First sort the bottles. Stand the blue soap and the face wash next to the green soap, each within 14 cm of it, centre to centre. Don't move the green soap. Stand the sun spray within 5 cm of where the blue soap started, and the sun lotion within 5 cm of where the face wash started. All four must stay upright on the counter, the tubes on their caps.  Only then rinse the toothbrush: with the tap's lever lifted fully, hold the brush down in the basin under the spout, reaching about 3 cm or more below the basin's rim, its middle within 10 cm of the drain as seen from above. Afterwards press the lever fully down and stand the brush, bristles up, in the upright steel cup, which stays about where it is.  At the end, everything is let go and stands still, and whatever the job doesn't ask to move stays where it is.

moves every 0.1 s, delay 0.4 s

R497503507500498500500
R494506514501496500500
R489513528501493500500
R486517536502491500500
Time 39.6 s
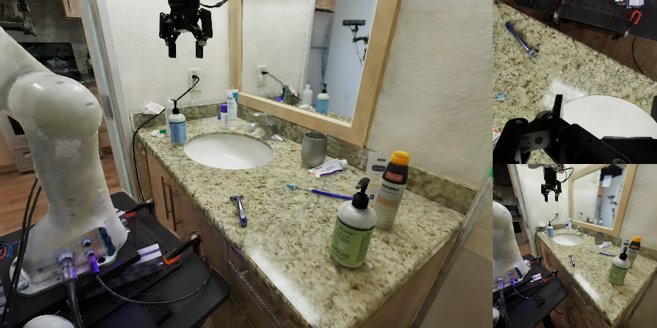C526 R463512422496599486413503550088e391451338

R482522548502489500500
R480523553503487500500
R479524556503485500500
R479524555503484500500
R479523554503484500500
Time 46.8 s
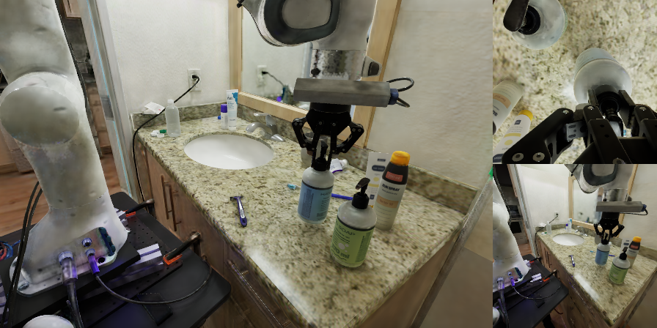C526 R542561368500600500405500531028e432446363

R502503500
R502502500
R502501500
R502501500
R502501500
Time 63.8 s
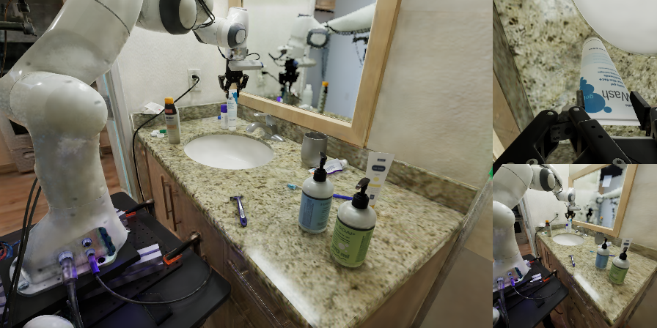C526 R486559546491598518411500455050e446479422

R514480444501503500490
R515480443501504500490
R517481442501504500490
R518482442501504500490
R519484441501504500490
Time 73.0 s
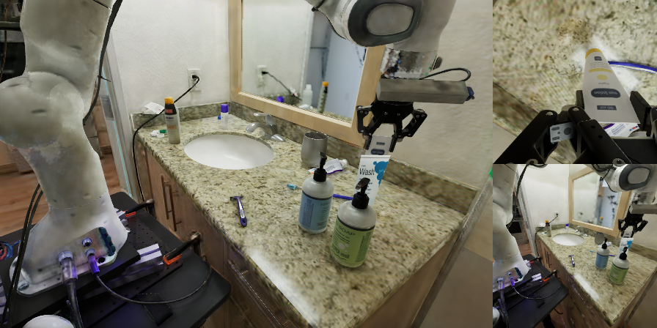C526 R579554391503599513402500522051e459460375

R458484539500499499490
R459485541500498500490
R460485542
R461487543499499499490
R461488544
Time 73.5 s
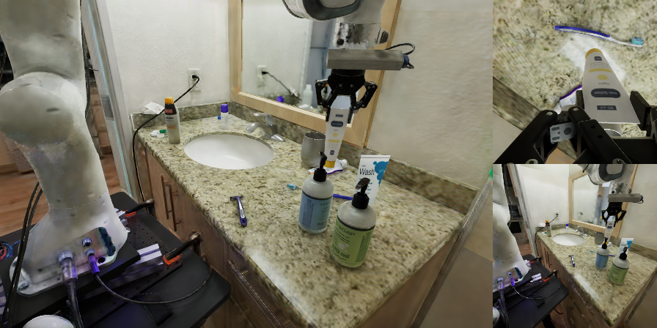C526 R559545410502599514402500519051e444451374

R462490545500499500490
R464491545500498500490
R466493547
R466494548500499500490
R468497549
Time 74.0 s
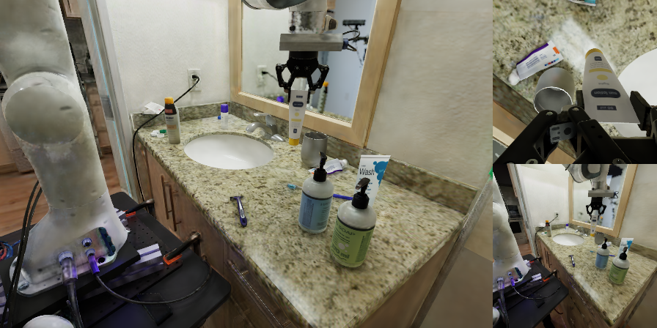C526 R538539434502599513401500516051e431446373

R471498550500499499490
R474501553500498499490
R475503554
R478505554500499500490
R479505555
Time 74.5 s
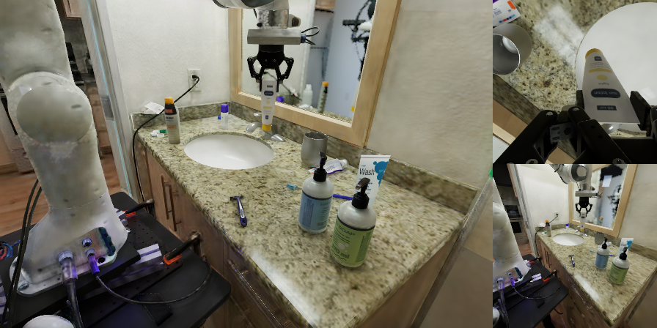C526 R519536460501599514401500513051e427446376

R480507556500499500490
R481509556
R483511556500499500490
R484511557500498500490
R486512557
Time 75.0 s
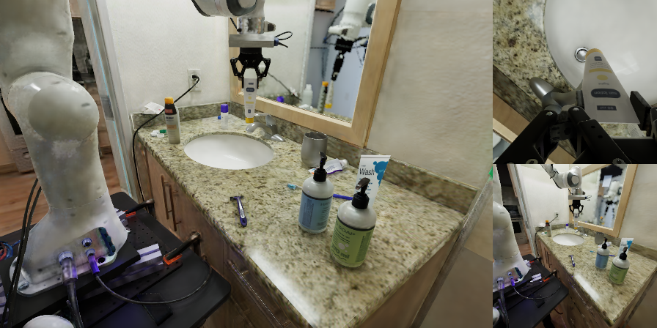C526 R505539489501599514400500510051e431450387

R486512557499499500490
R487513557499498499490
R488514556
R491518548
R493520541500499500490
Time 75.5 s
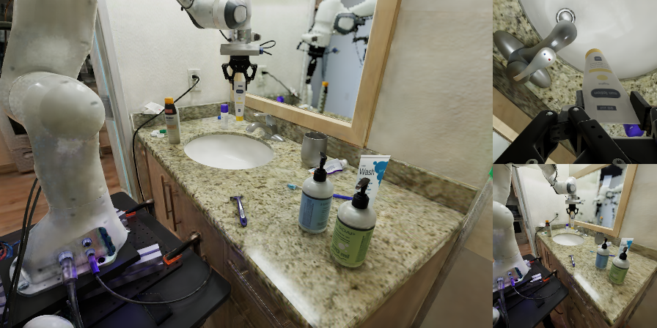C526 R494547519500599514400499507051e438460405

R497523526
R498525515
R500521505
R500514503
R500509500
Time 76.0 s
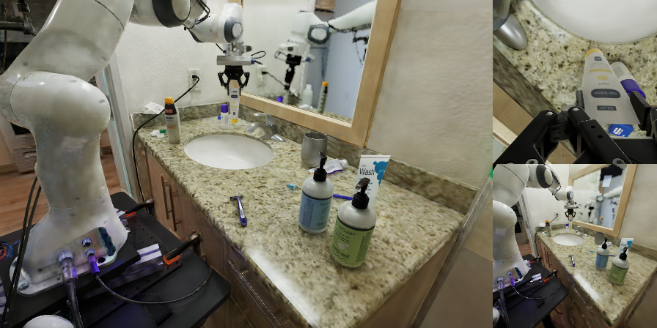C526 R488558544500599514400500504051e442478423

R501507500
R501504501
R501503500
R501503500
R501503500
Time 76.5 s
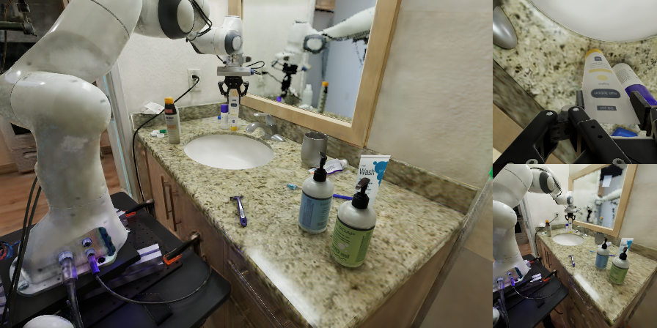C526 R488567547500599514400500504051e443484426

R501503500
R501503500
R501503500
R501503500
R501502500499500500527
R501501500499500500527
R501501500499500500527
R500500500500500499526
R501491500500500499518
R500484500500500500509
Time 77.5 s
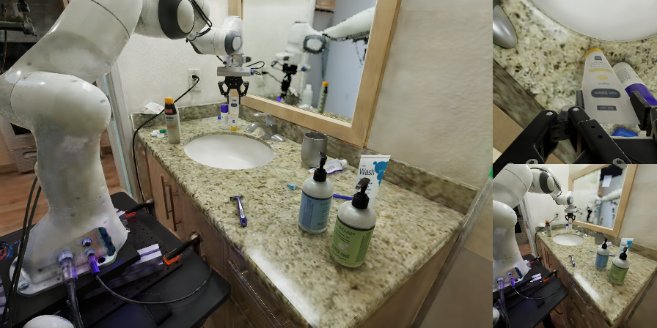C526 R488567547500599514400500504051e443484427

R500474498
R500469499
R501474496500502500500
R503482494500504500500
R510491486502509499493
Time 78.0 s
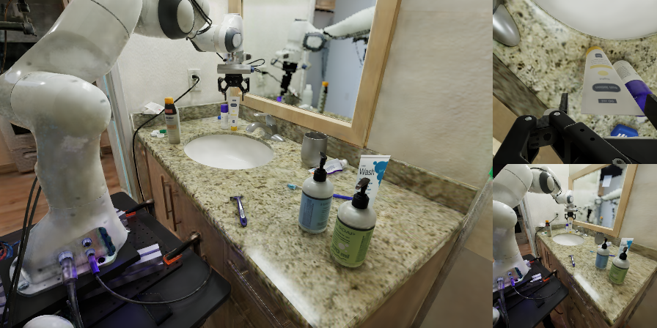C526 R488563547501599514400500504078e443483426

R515491480504514499493
R521493469505520499486
R524494464505525499492
R526502463506526497486
R524507464506526496492
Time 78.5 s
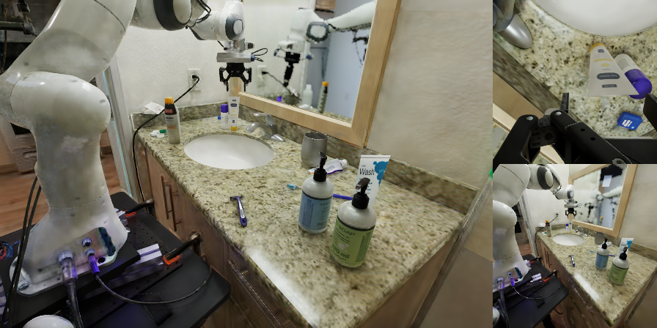C526 R492553544503599515401500515073e442478422

R523514465505526496491
R524515466504526496500
R521515473504521495500
R516514478503517495500
R509516486502512497500
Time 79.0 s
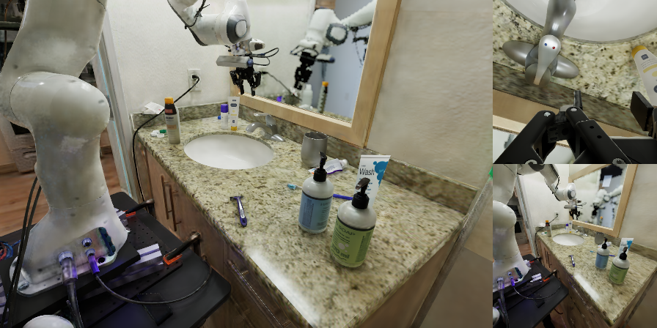C526 R505554525515597521419500558054e439464410

R507517490501507498500
R505522496501503499500
R503526498
R501520500
R501512500
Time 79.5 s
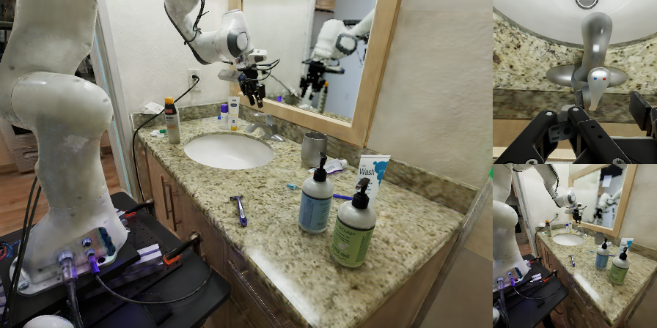C526 R514563513527594519442500581051e436461407

R501502500500501500460
R502499500500501500460
R502498501500500500460
R501498500500500500461
R502499498499500500471
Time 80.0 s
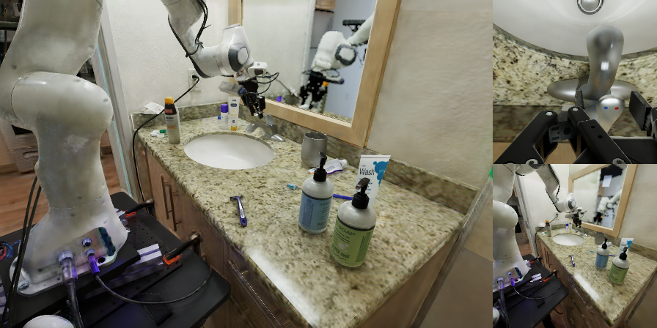C526 R514573512528594519443500582048e438463410

R502499498499500500472
R502499498499500500472
R502499498
R502499498
R502499498
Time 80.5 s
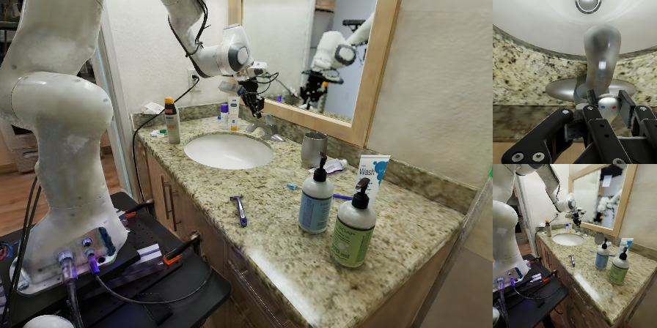C526 R514572513528594520443500582028e438463410

R502499498
R502499498
R506493501
R510486503
R518478509
R522476512
R522481512
R521485511
R517490508
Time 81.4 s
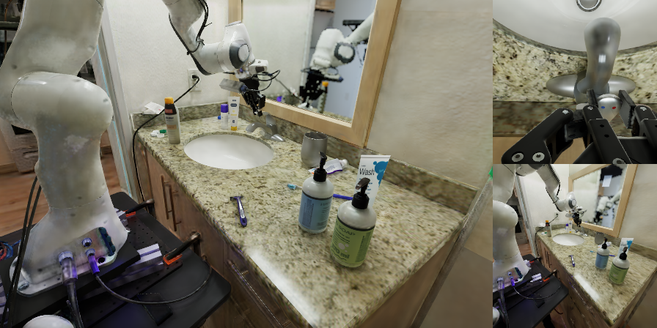C526 R516569514527594519443500582028e438464410

R515493507
R510496503
R508497502
R508497502
R508497502
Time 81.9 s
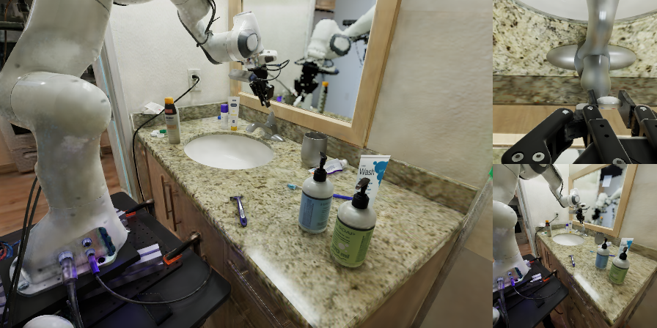C526 R524562520527594518443500582028e441467413

R508497502
R508497502
R508497502
R508497502
R506497501502500498524
R503498501502500498524
R503497501501500498524
R499499500500500500516
R498490502500500500507
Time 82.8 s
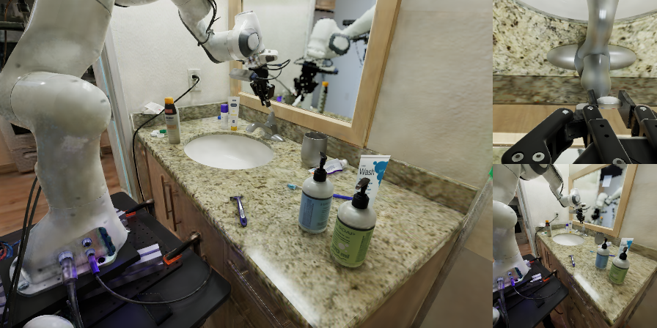C526 R524562520526595518443500582028e442468413

R499483501
R499477497
R499477493
R502488482500504501500
R505498473500507502500
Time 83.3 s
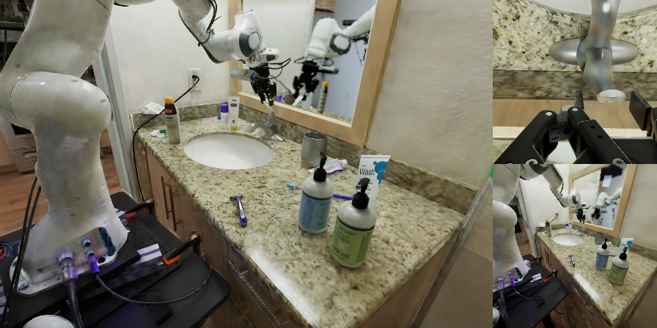C526 R525560520528594519443500582052e442467412

R508505460499510503500
R510504453499512504500
R510505445498514504500
R510506443498515504500
R511508443499515504494
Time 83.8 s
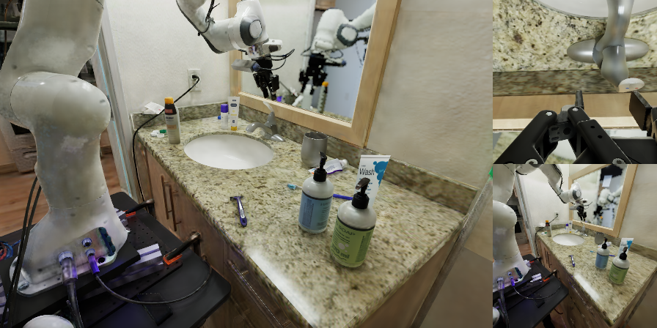C526 R528554510527595516450500587052e440462407

R512508443500516505494
R511510443500516505494
R511512445500516505500
R511514446500516505500
R512515446500516505500
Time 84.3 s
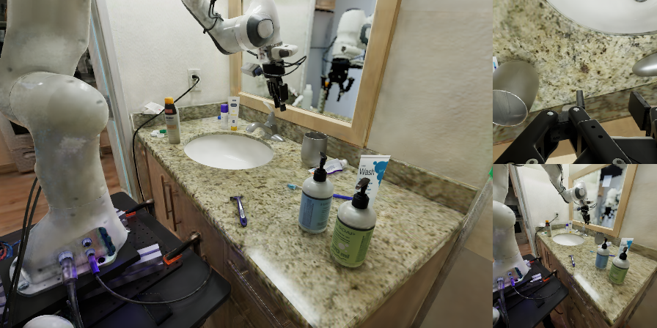C526 R535557479523597505476500597048e439456397

R511516446501516505500
R511517447501516505500
R512518447501516505500
R513519449502515505500
R512521452502514504500
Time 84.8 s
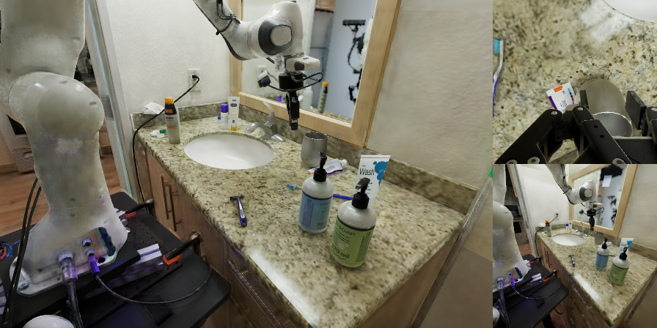C526 R542565448513599499508500600044e441454390

R512521452502514504500
R510519461502512503500
R510516468502510503500
R507518481501505501500
R505521488
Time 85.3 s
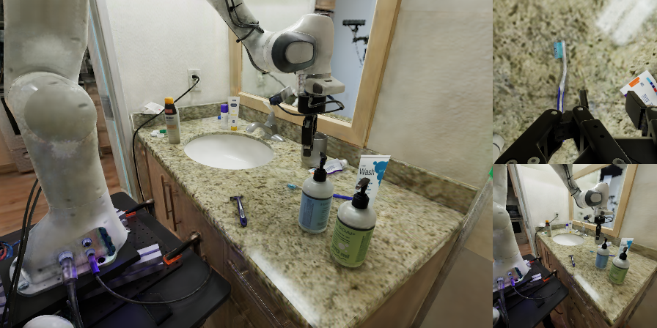C526 R549576418503600498537501593044e446455386

R503519497
R502514500
R501505502
R501501503
R500500503
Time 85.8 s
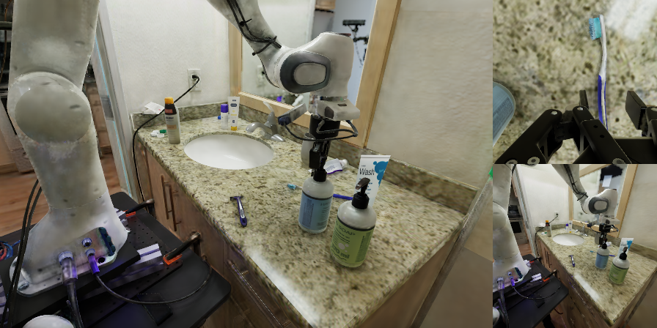C526 R552586404500600499548501588044e452458386

R501500503
R501500502
R501500502
hold
hold
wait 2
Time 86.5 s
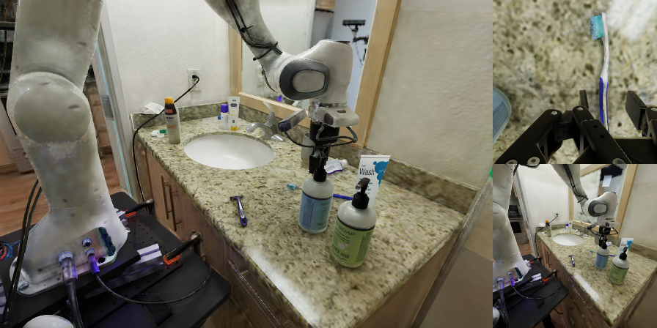C526 R553588404500600499548501588044e454459387

R500508502500499500484
R501515503500497500484
R501522502500497500486
R502522501
R501515501
R501510501
R500504501500500500472
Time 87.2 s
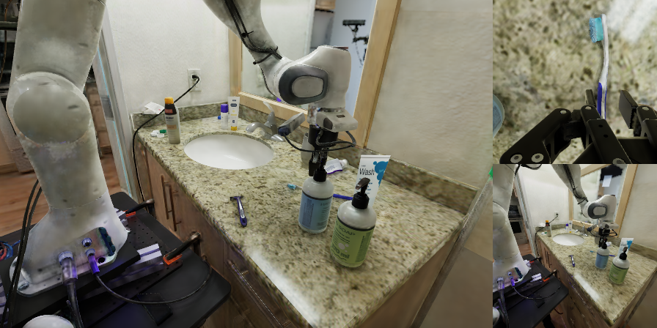C526 R552593405500600499545501589030e455460388

R500501500500500500472
R500500499500500500475
R500500500500500500485
R500500500500500500491
R500500500500500500491
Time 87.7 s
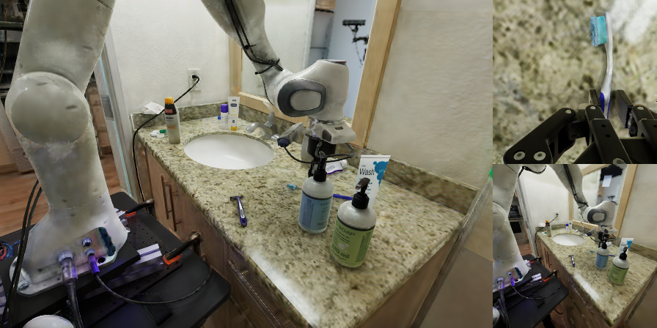C526 R553599406500600500545500589019e458463390

R500492500500500500491
R499484500
R494470503
R490462505
R481470511499491501491
R476482513499482502491
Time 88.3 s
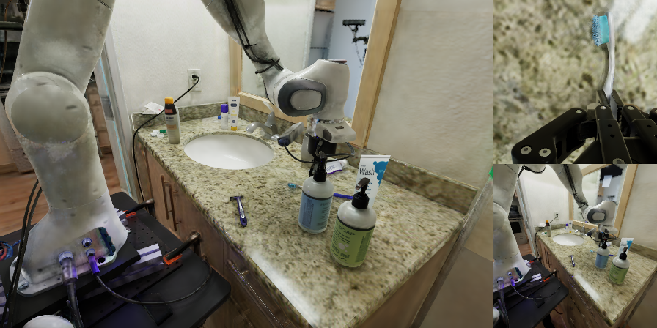C526 R553596406500600500545500589009e456462389

R467496520499470503491
R462499525499461503491
R457500530499458503491
R458500531499456503491
R460500532499456503491
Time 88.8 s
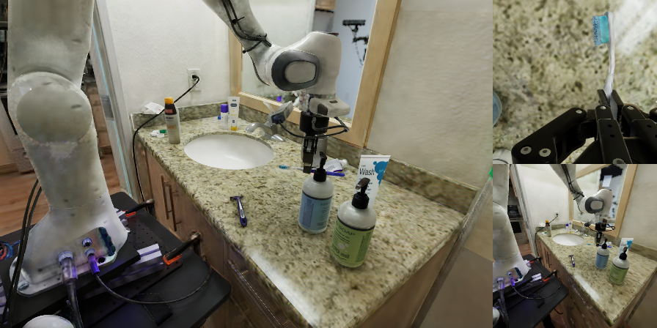C526 R545584412498600499525501597009e448455385

R461500532498456503491
R462499533497456502491
R463499534496456501491
R465500535496456500491
R467500535496456500491
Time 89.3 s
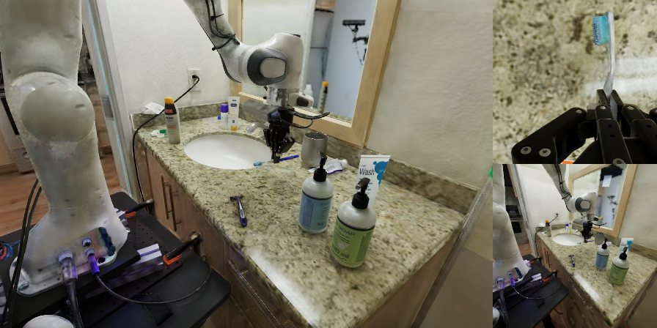C526 R523585429495600494444502583009e441452384

R469500536496456500491
R470500538496456500491
R472500540496456500491
R474501542497457499491
R475501544497456497491
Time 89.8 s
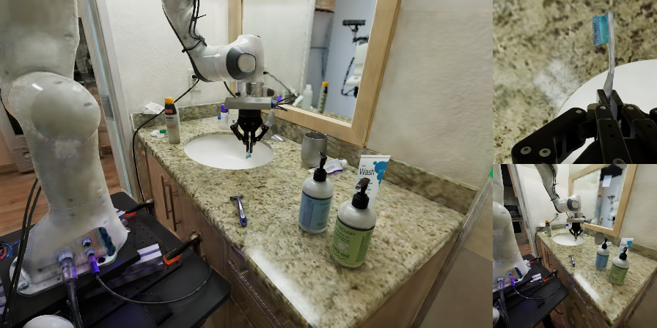C526 R504585449502599486401503510009e435451388

R475501545498456496491
R477501545498457496491
R479501545498457497491
R483507539498464497491
R486512534499472498491
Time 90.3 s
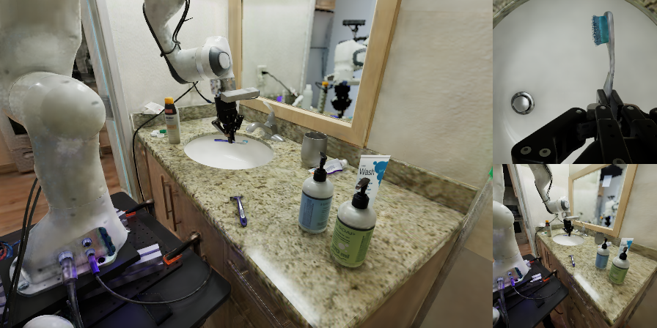C526 R487586473517598487428503431009e433453394

R493524521500486499491
R498532512
R508537509
R516535512
R528528518
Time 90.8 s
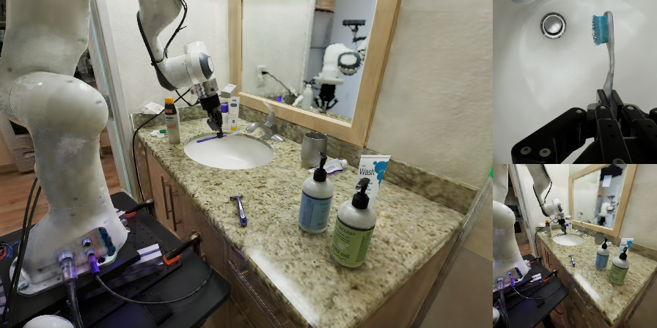C526 R476590493525597499486503401009e433457403

R533523523
R533516523
R529513519
R519507513
R512504508
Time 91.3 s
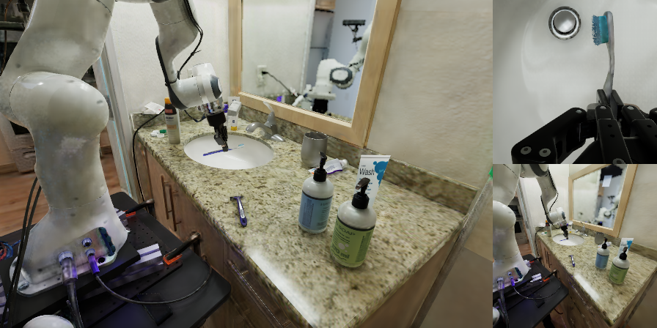C526 R483607500525597500487504401009e441468414

R505501503
R502499501
hold
hold
hold
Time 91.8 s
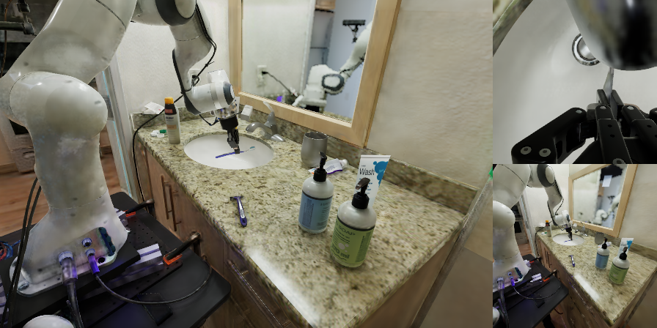C526 R494613508525597500487504401009e447478420

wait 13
R495498496
R489495492
R477488484
R470484479
R467478476
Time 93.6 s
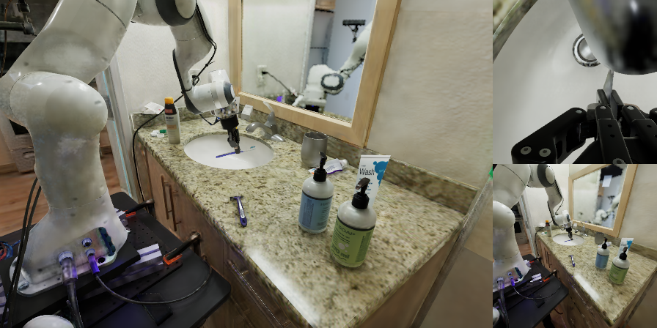C526 R494612507526597500487503401009e445476419

R468474477
R480466485
R489462491
R500454499
R503450501
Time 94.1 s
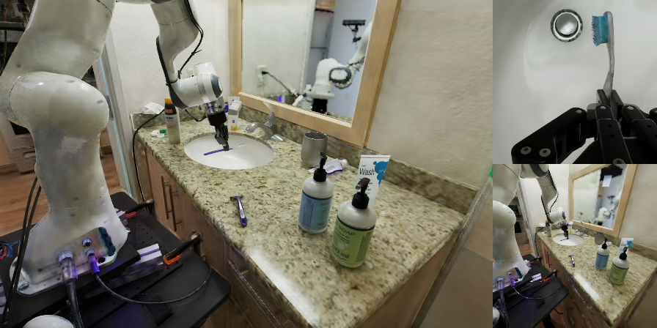C526 R481604498526597500487503401009e439466412

R509454505501503501491
R513462507503506501491
R521477511505508501491
R527484514506509502491
R538483519508512502491
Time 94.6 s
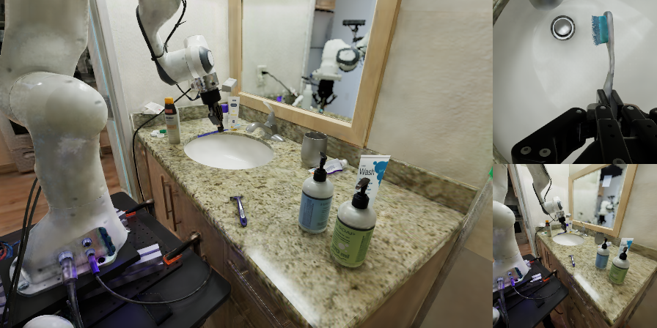C526 R478581496526597500486504401009e432455400

R545480525510515501491
R550477527512517500491
R548477527513518500491
R548477526512517499491
R548478526511516498491
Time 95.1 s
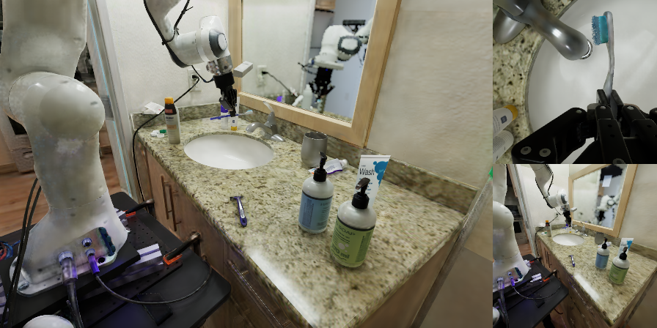C526 R495566504524597509464517408009e435456399

R541481524509514498491
R536484520508512498491
R525489514506509499491
R519492511504506499491
R512505507502503499491
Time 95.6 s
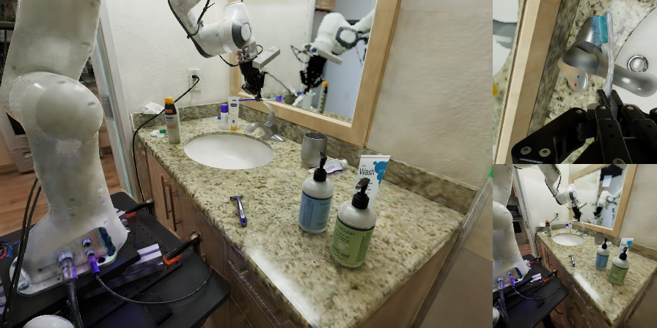C526 R518554516530593520440535428009e441460403

R508515505
R498522499
R492520494
R486516489
R484514488
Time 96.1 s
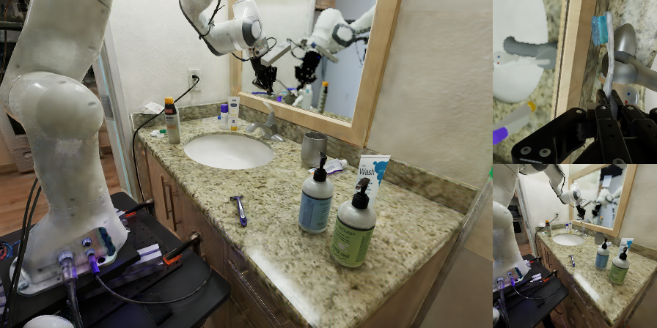C526 R528551521534591523433541438009e445464407

R483517487
R485519488
R488518490
R491516492
R494512495
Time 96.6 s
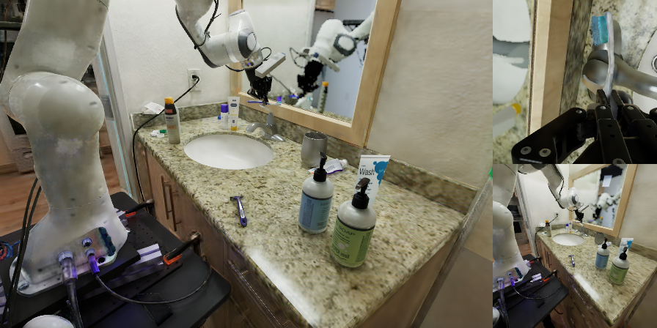C526 R522561517535591524433542439009e443463406

R496510496
R497508497
R497508497
R497508497
R497508497
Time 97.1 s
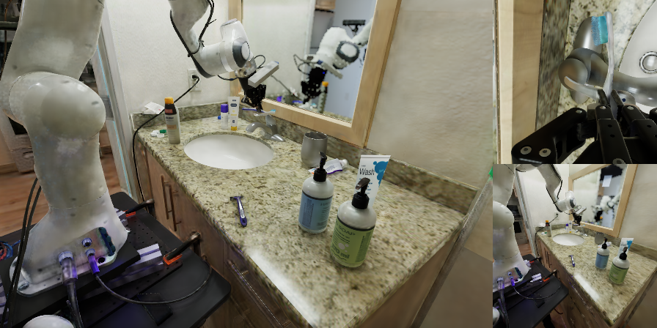C526 R517567514535590524433542439009e442462405

R497508497
R497508497
R497508497
R497508497
R498500497
R498493496
R500478495
R503466495
R508471489497500499491
R512482485494500497491
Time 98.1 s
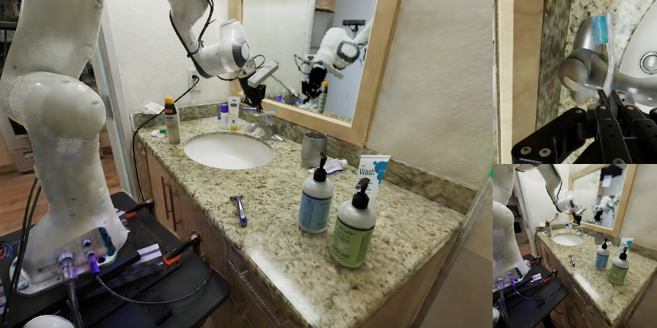C526 R517566513535590524433542439009e441461405

R520492478490501494491
R526493472487501492491
R532491463484502490491
R536490458482502488491
R539489455480502486491
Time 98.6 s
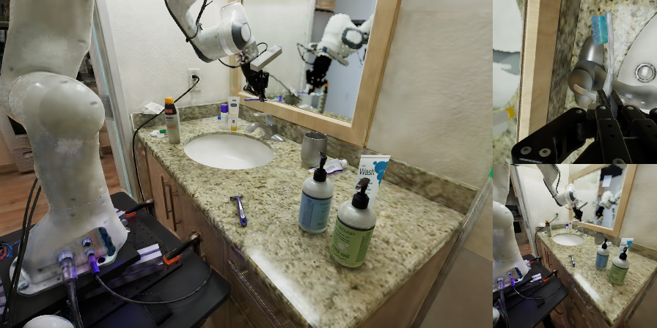C526 R521554507538591518434540436009e438457400

R539489456480502485491
R540489457480502485491
R540490456481501485491
R540489457481501485491
R539489456482501484491
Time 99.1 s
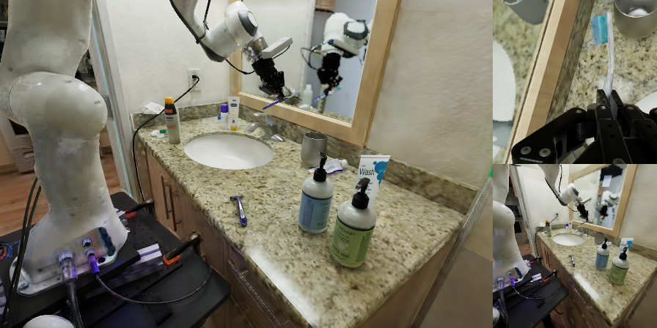C526 R539549485556582488440530426009e438457400

R536490460484501485491
R534491463486501486491
R528492470489501489491
R523493477490500491491
R515498485494500494491
